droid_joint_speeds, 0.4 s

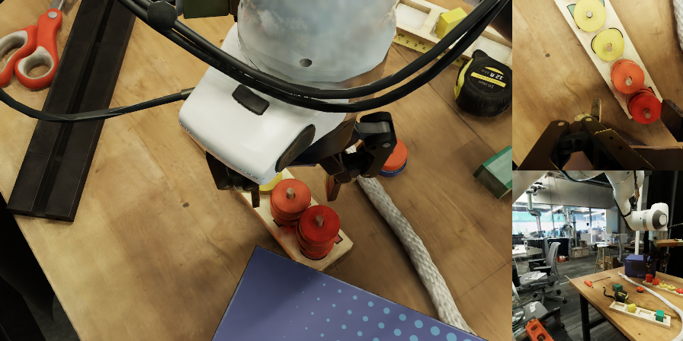R joints -4 46 4 -81 -4 127 -53, 730 -7 88, 0 -1 -100, -81 58 -1, 57. Camera 911 149 571, -31 -35 -88, -75 66 0

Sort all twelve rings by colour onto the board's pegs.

[-0.11, 0.11, -0.01, 0.01, -0.01, 0.10, -0.11, 0.30]
